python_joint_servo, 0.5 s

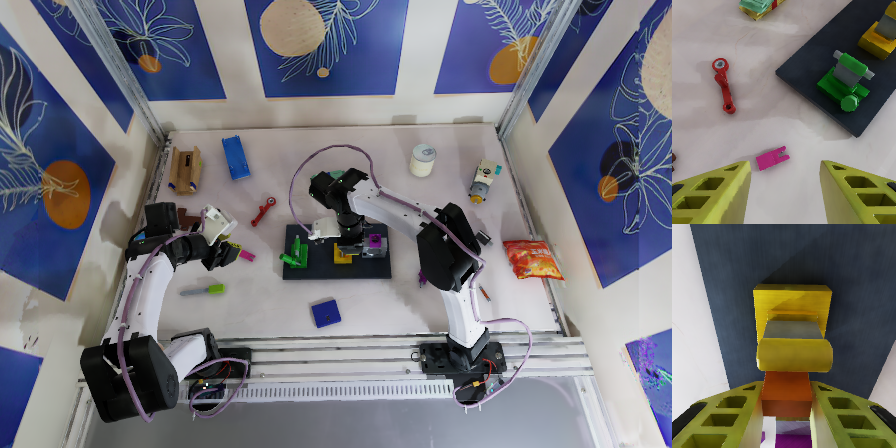R joints 45 117 98 -74 3 -45, 277 -50 84, 0 -7 -100, 100 -1 0, 24. L joints 11 62 43 -43 39 50, 260 249 144, 48 -54 -70, -75 -66 0, 41. Camera -169 -15 949, 51 1 -86, -2 -100 -2
right.servo_j([0.782, 2.037, 1.706, -1.291, 0.060, -0.779])
right.gripper.move(0.024)
left.servo_j([0.194, 1.075, 0.747, -0.746, 0.675, 0.881])
left.gripper.move(0.041)

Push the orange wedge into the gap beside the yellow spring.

right.servo_j([0.781, 2.039, 1.683, -1.262, 0.059, -0.776])
right.gripper.move(0.000)
left.gripper.move(0.042)
